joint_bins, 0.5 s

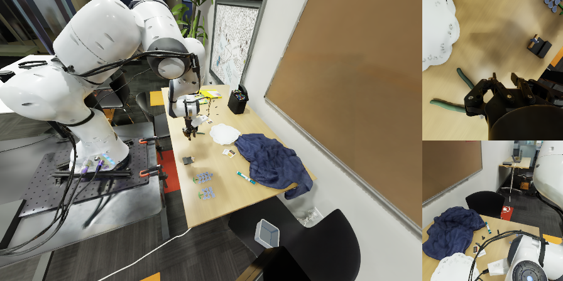R joints -17 55 32 -123 -82 142 -40, 435 146 54, 2 -22 -98, -85 -51 9, 48. Camera 250 -507 754, 33 61 -73, 92 -37 10

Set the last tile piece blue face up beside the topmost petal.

128 117 115 114 125 113 189 140
